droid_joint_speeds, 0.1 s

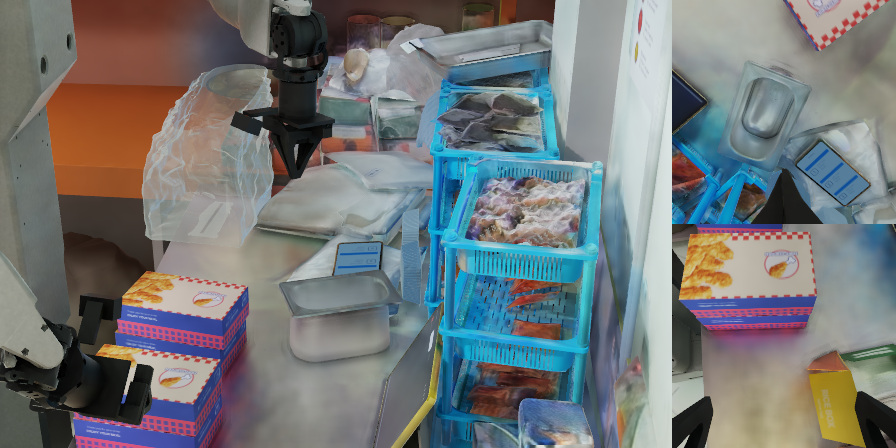R joints 10 -87 41 93 -33 23 41, 325 -457 201, 11 68 -72, 99 -16 0, 90. L joints 50 33 -73 -101 -29 14 85, 490 10 302, -3 -10 -99, -67 74 -5, 0. Camera 685 -1462 938, -8 89 -44, 100 9 0

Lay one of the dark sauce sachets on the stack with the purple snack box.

[0.00, 0.00, 0.00, 0.00, 0.00, 0.00, 0.00, 0.00, 0.05, 0.15, 0.15, 0.01, 0.05, 0.16, 0.03, 1.00]
